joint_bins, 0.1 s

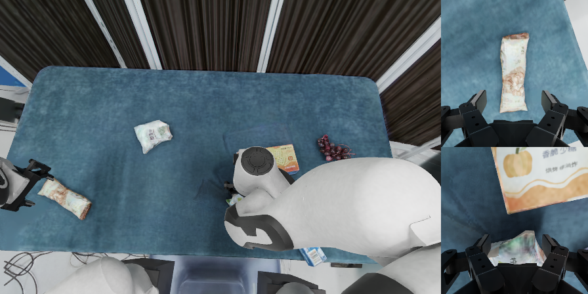R joints -5 8 29 -161 -17 167 -8, 321 -75 36, 0 0 -100, 5 -100 0, 70. L joints 42 -13 7 -161 2 147 114, 245 528 136, 0 -1 -100, -93 37 0, 74. Camera 145 -21 868, 37 5 -93, 11 -99 -1

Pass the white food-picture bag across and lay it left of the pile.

128 128 128 128 129 128 128 209 128 128 128 128 128 128 128 223
